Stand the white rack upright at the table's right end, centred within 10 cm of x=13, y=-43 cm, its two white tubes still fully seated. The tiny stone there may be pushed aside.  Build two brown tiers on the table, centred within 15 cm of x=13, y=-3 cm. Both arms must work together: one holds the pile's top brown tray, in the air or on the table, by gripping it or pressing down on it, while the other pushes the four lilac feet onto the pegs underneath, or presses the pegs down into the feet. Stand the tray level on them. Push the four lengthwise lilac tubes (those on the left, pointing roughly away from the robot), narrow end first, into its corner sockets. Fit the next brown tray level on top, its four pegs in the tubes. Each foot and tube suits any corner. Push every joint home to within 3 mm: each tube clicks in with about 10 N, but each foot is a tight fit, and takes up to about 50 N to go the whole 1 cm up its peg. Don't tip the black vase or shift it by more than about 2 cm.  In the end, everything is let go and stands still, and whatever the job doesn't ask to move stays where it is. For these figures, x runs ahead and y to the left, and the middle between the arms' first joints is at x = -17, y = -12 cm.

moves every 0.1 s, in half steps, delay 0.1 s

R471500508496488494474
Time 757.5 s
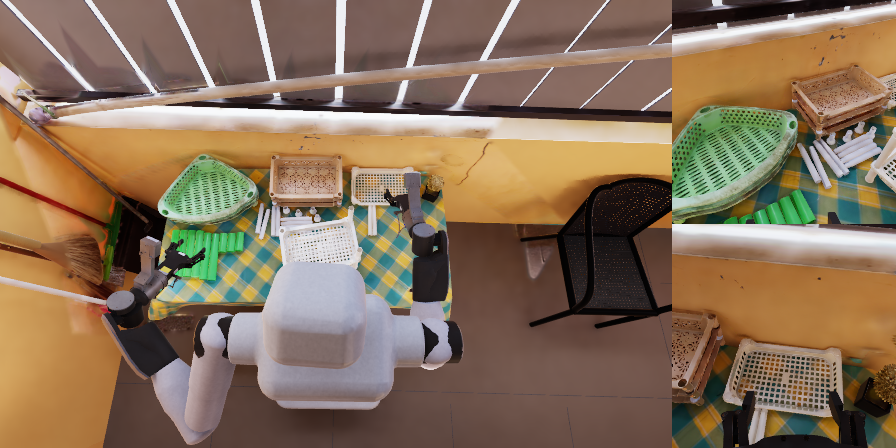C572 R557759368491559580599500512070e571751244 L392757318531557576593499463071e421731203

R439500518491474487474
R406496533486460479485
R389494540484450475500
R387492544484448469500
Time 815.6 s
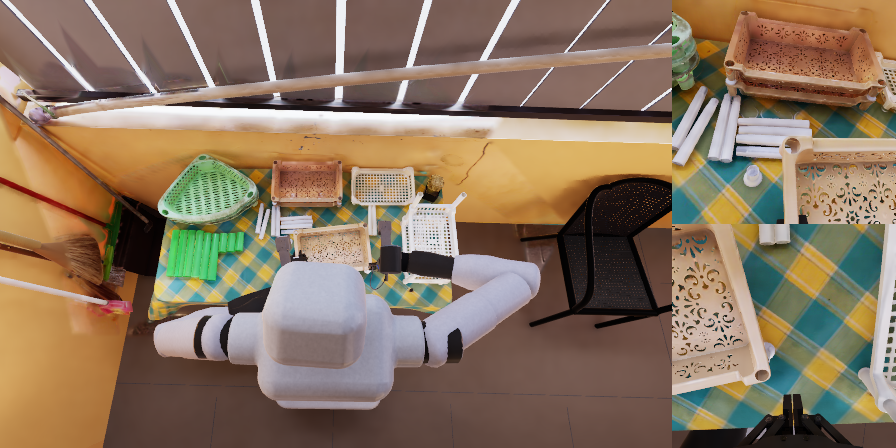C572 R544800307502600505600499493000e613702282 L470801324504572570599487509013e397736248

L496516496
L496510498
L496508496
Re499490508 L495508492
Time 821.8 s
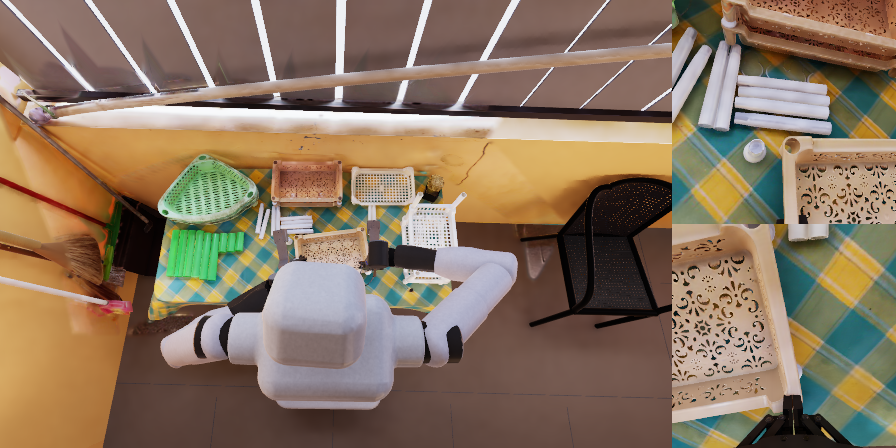C572 R536811309500600500600499493000e605709290 L470814322509585552597481514013e401739243

R517516487496500496500
R517516487496502496500
R517516485496502496500
R510480495500500498536
R502446506504498502536
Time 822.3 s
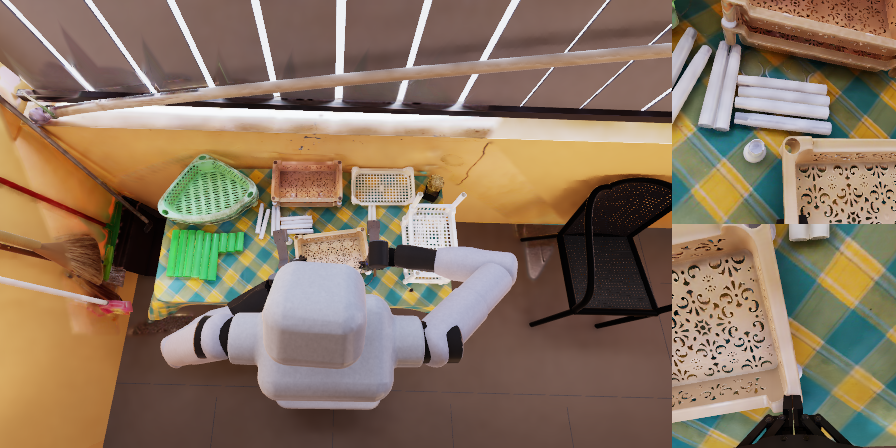C572 R536810309501600499600499493004e606708289 L470814322509585552597481514013e401739243

R495456538521490515527
R499486568538484523508
R512506561540484523500
R514512555538484523500
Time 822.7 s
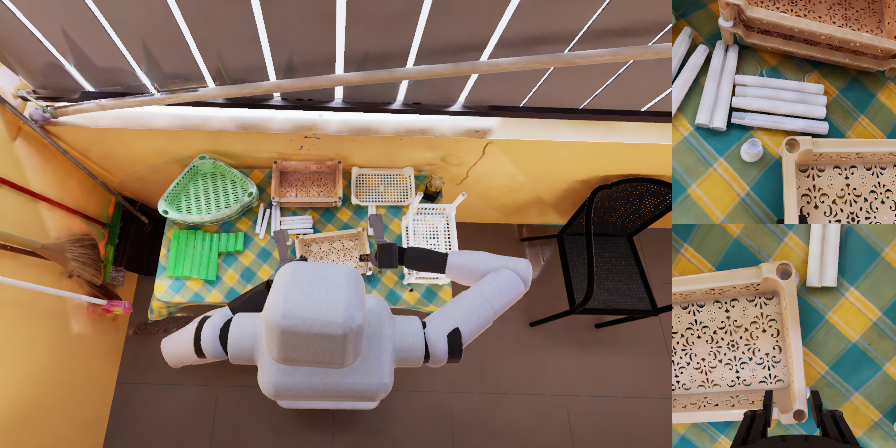C572 R535804319487597518599512504035e611704285 L470814322510585552597481514013e401739243

R507538542523490514500
R504562532510496505500e488534497
R493556521e482538505
R495544508
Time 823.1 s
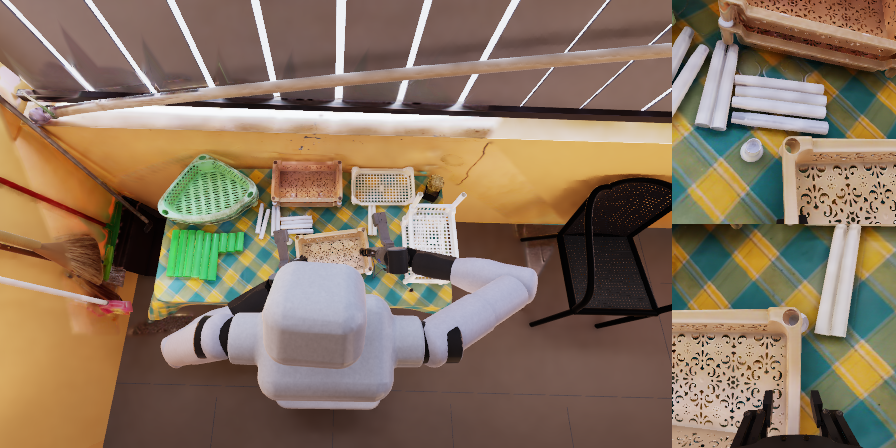C572 R535812328476592532597521514035e613706281 L470814322510585552597481514013e401739243

R494522504
R498508502
R502502502
R502500502
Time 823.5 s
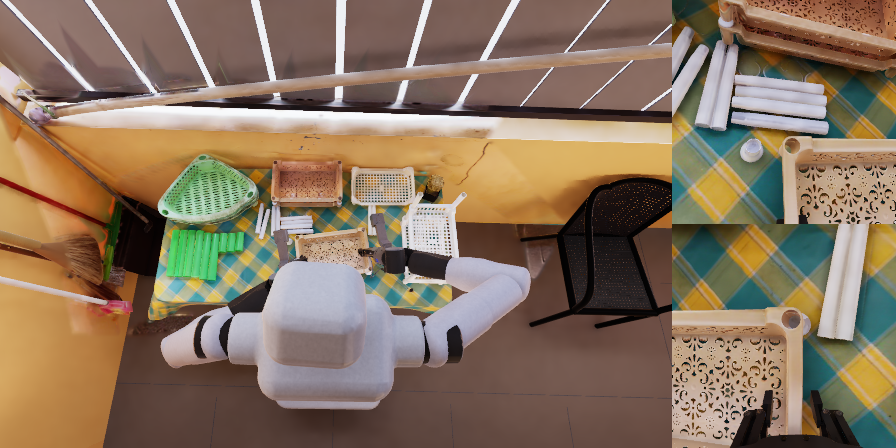C572 R533816329476592532597521514035e611709282 L470814322510585552597481514013e401739243

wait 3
R502500502500500500464 L498502500500500502520
R502500502500500500464 L498502500500500502520
R502500500500500500479 L502500500500500498515
R502500500500500500488 L504498502
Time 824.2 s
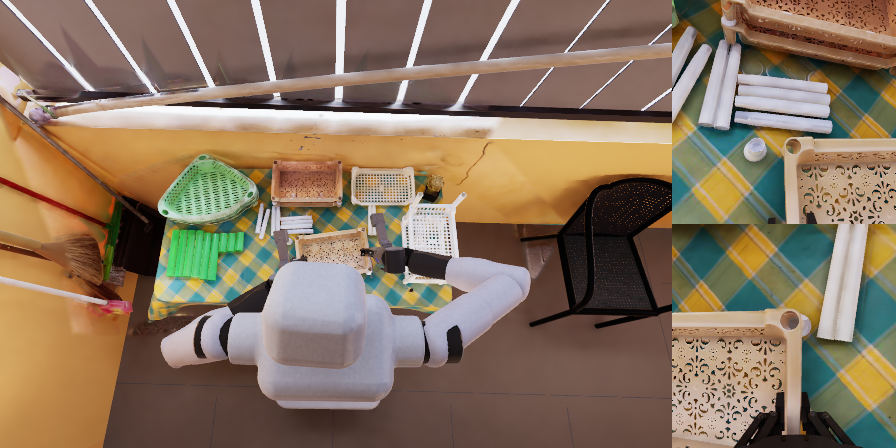C572 R534816329476592532597521514013e611709282 L470814321509585551597482514031e401739243

R502500500500500500488
R500500500500500500488
hold
L499472490
L498446478
L497446464496524506500
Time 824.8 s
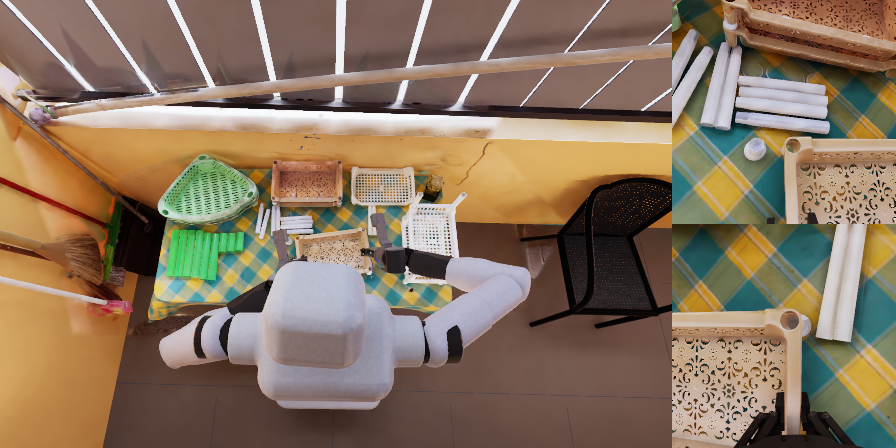C572 R534816329476592532597521514013e611709281 L469811320509585552597481514031e400737243

L497460456493548513500
L493476460491562519500e451454518
L493488464491568521500e458458523
R498488500504500500490 L492492469493568521500
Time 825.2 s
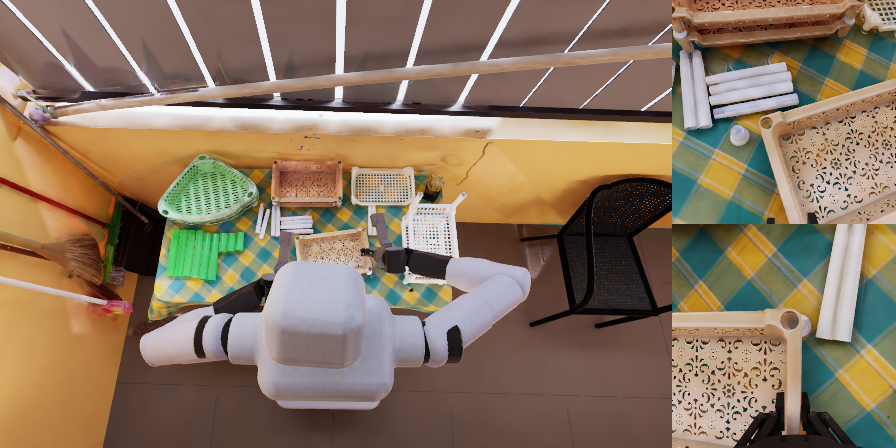C572 R534816329476592532597521514013e611709281 L469804310518590539596492473031e390728246

R494474502506498500490 L490492469493570521500
R490464501506498500490 L492492469491570521500
R490460505508498499490 L490492469491570521500
R486458507512496501490 L492492469493570521500
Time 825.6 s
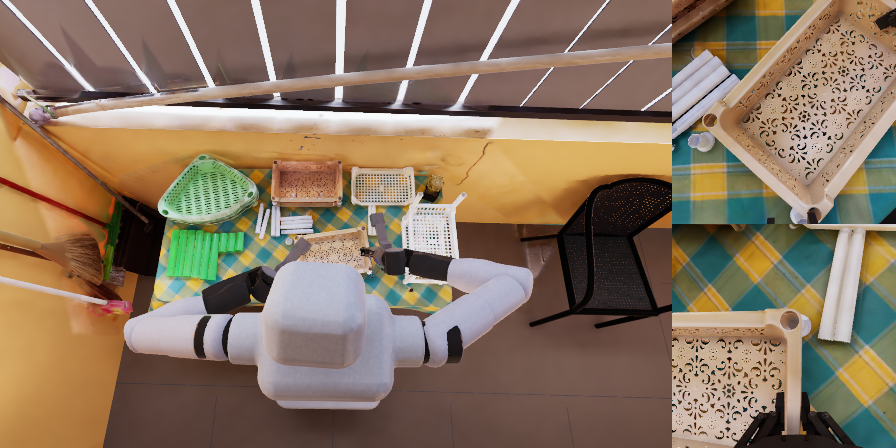C572 R533811329477591535597519515013e612708281 L468804303521595524574501433031e385722254

R484458507514496501490 L492492469493570521500
R480462505518494501490 L494492468491570521500
R476466506520492499490 L490492471492570523500
R478470502518494499490 L492492473493570521500
